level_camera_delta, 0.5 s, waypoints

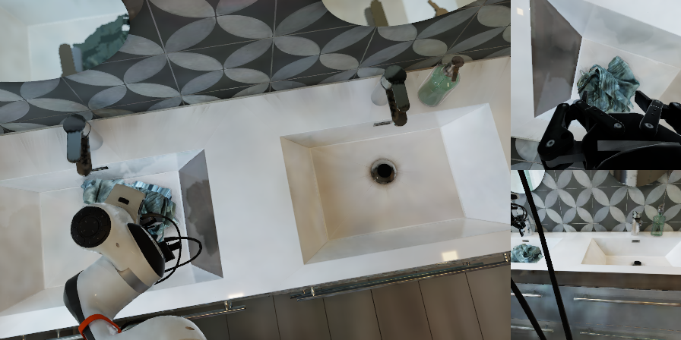R -279 1179 158, -2 99 10, -91 2 -42, 88. Camera 1375, 0 97 25, 100 0 0

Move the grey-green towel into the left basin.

R496414495497501501499
